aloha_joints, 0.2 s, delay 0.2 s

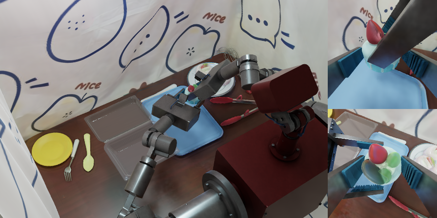R joints 155 -95 39 90 32 -100 -142, 491 -107 167, 52 26 -81, 43 -90 0, 59. L joints -111 -97 144 -89 -25 33 11, 485 -95 151, 43 -87 -26, -90 -44 0, 74. Camera -305 516 1274, 54 -34 -77, -53 -85 0
[-1.937, -1.697, 2.515, -1.559, -0.435, 0.571, 0.201, 1.00, 2.707, -1.658, 0.681, 1.565, 0.556, -1.751, -2.474, 0.80]

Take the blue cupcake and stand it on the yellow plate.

[-1.946, -1.692, 2.520, -1.555, -0.453, 0.567, 0.204, 0.86, 2.704, -1.654, 0.681, 1.565, 0.559, -1.751, -2.479, 0.74]
